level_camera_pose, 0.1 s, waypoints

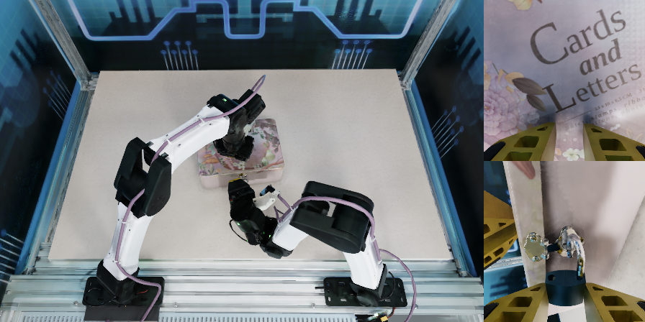R -31 904 445, -33 30 89, 11 95 -28, 23. L -24 869 522, 5 99 13, 95 -1 -32, 19. Camera 967, -1 86 50, 100 1 0
R492726361467530589511595472023 L494717381505599513595499468019

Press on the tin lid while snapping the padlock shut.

R491728362467539586511592462000 L493721379502600509595501468020
